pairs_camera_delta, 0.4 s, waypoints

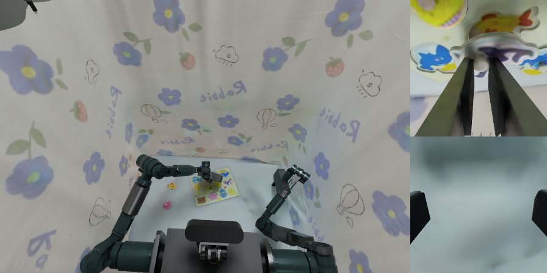R 448 351 1216, -6 64 76, -4 76 -65, 80. L 58 260 1304, 19 15 97, -94 -25 22, 10. Camera 1251, 0 -62 -79

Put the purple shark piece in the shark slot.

R: position x=-1 y=-2 z=-1 rotation rx=+0.1 ry=+0.0 rz=+0.0 grip=-1 | L: position x=+92 y=+48 z=-24 rotation rx=-2.6 ry=+1.2 rz=+1.4 grip=-10
